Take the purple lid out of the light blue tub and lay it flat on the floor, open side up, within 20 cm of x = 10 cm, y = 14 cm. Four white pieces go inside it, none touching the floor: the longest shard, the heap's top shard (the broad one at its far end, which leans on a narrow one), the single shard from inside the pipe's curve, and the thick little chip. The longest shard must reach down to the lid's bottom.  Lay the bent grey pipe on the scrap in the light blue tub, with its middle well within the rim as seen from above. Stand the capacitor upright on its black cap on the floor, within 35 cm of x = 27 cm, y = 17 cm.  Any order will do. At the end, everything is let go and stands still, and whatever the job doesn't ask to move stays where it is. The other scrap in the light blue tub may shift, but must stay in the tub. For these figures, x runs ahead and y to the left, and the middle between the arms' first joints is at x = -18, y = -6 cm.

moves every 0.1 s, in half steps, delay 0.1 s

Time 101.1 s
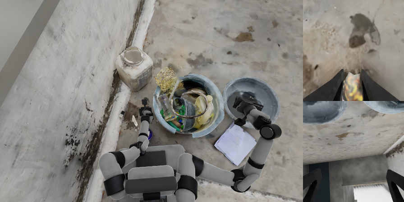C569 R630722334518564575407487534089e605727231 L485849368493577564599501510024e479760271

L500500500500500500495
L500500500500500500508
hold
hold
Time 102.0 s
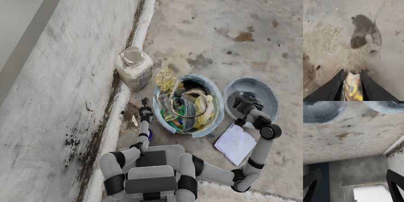C569 R630722334518564575407487534089e605727231 L485849368493577564599501510024e480761269

L496482498500502500500
L494480494500504500500
L495482490500506500500
L493482487500508498500
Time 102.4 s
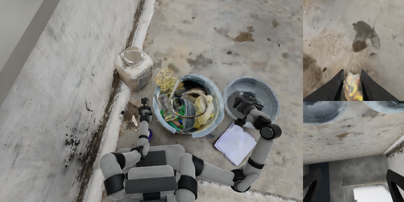C569 R630722334518564575407487534089e605727231 L484844368494576565600502508024e480765264

L497490492
L498498496
L504500498
L506500498
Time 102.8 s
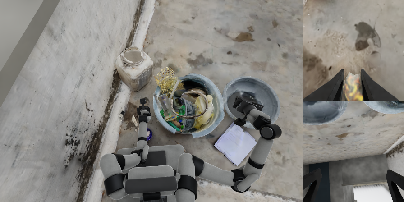C569 R630722334518564575407487534089e605727231 L482842367496576565600501505024e480767260

L506500498
L504500498
hold
hold
hold
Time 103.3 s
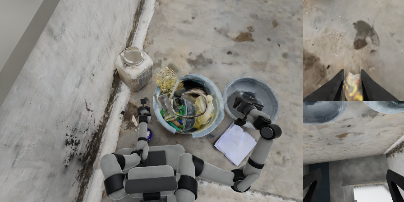C569 R630722334518564575407487534089e605727231 L483843366496576565600501505024e479768260

hold
L498492498496516502500
L496484496494532502500
L486482495494538504500
L480484493494536506500
L487482483494536504500
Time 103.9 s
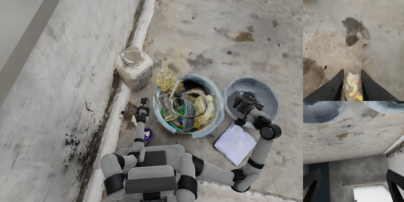C569 R630722334518564575407487534089e605727231 L484841364510579560599499484024e473770257

L490478473494536504500
L493486451492528505500
L498492436489522507500
L509496426490518505500
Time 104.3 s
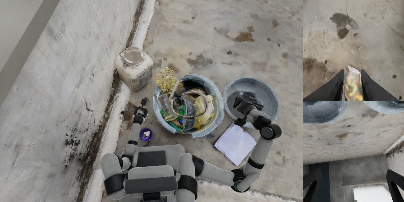C569 R630722334518564575407487534089e605727231 L484836358522583552592500462024e462773253

L504506448492510503500
L501502450494510504500
L506494438492516503500
L511490429490518503500
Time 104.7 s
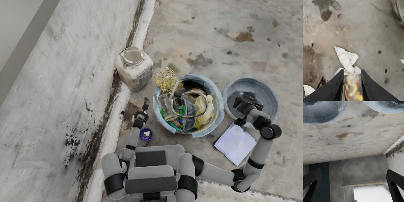C569 R630722334518564575407487534089e605727231 L487835346525586545588499453024e456775246

L499504450492510503500
L501502452494512504500
L508494440492516503500e457494481
L511494433492516503500
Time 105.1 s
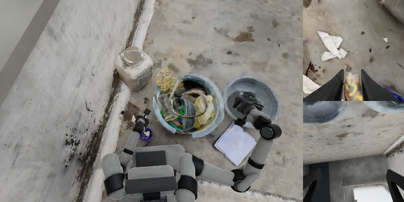C569 R630722334518564575407487534089e605727231 L489834334527589537583498444024e450775241

L499498454494510506500
L496502466498506504500
L502508466
L502510466498502500500
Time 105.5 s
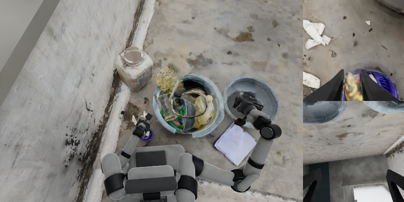C569 R630722334518564575407487534089e605727231 L490834324528591531579497439024e444774237

L502510472
L499504484502502502500
L501502488
L499504488
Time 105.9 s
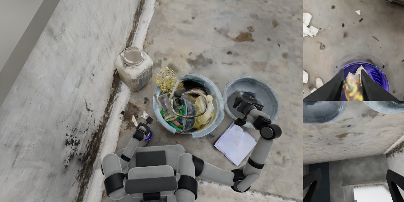C569 R630722334518564575407487534089e605727231 L492836318529591529578495437024e443774233

L499502492500502502500
L498500494
L498500494
L498500494
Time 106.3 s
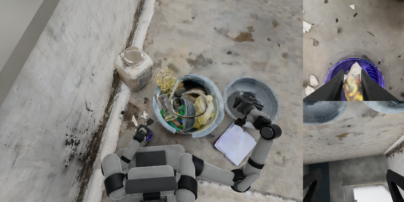C569 R630722334518564575407487534089e605727231 L492836316529591528577494436024e443774232

L498502496
hold
L496498506
L496498506
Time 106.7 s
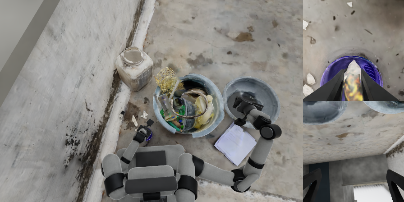C569 R630722334518564575407487534089e605727231 L492837314530592527577494436024e443774231

L496498506
L498498506
L498498504
L498498504
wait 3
L500514502
L500524502
L500530496
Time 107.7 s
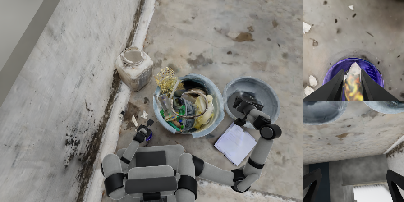C569 R630722334518564575407487534089e605727231 L493837315530591529577495436024e443775231

L498526496
L498520500
L498518500
L498518500
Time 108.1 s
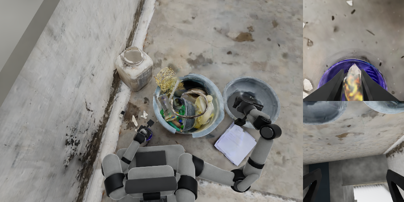C569 R630722334518564575407487534089e605727231 L493841315530591529576495436024e444775230

L498518500
L496518500
L496516500
L498512498498498502514
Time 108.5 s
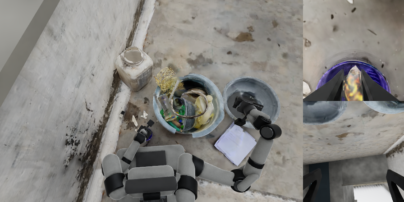C569 R630722334518564575407487534089e605727231 L493843315530591529576495436024e444775231

L498506498498498500511
L498504498498500500506
L498506498
L498504498
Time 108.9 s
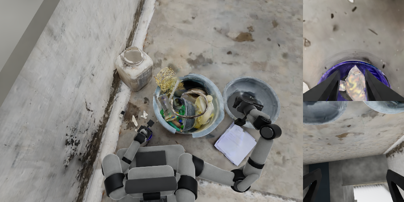C569 R630722334518564575407487534089e605727231 L493844315529591529577496436035e445775231

L498506496
hold
hold
hold
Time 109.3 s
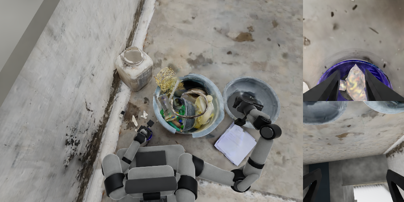C569 R630722334518564575407487534089e605727231 L493844315529591529577496436035e445775230

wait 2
L490458497500496500500
L478416497500492500500
L469428518498480502500
L462468533494470502500
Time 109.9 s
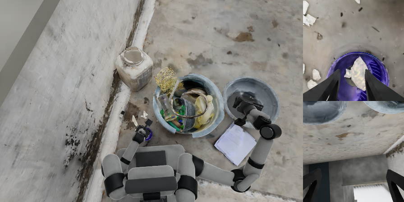C569 R630722334518564575407487534089e605727231 L489835315526592530580497440035e444775230

L457494543492464501507
L463500546492464501507
L465506544492464503507
L463502548494464504500
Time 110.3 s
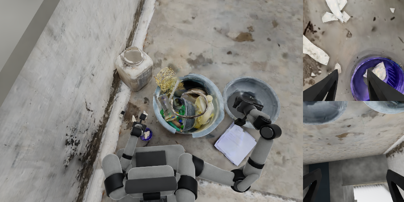C569 R630722334518564575407487534089e605727231 L479834323517594529592495462041e452776234

L463500550494464504505
L461500549494464504500
L463498550494464504506
L461498549494464504500
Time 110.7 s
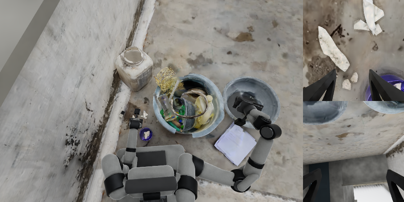C569 R630722334518564575407487534089e605727231 L471836332508596528599496487047e463776243

L463502548494464504505
L469504546494468504500
L486500533498480502500
L499506522500486502500
